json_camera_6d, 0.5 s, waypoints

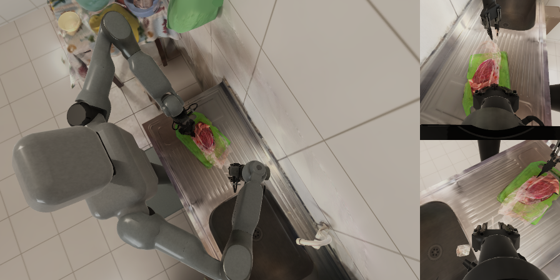R 101 175 1194, -25 16 95, 2 -99 17, 42. L -84 -18 1220, 31 47 82, -71 69 -13, 0. Camera 1365, -1 -18 -98
{"right": {"position": [0.101, 0.175, 1.194], "rotation": [-0.967, -0.060, -0.246, 0.018, -0.985, 0.171], "gripper": 0.042}, "left": {"position": [-0.084, -0.018, 1.220], "rotation": [0.630, 0.546, -0.552, -0.711, 0.692, -0.127], "gripper": 0.000}}

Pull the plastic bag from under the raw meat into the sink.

{"right": {"position": [0.099, 0.175, 1.198], "rotation": [-0.968, -0.055, -0.244, 0.013, -0.985, 0.170], "gripper": 0.000}, "left": {"position": [-0.079, -0.019, 1.231], "rotation": [0.627, 0.550, -0.552, -0.710, 0.695, -0.113], "gripper": 0.000}}
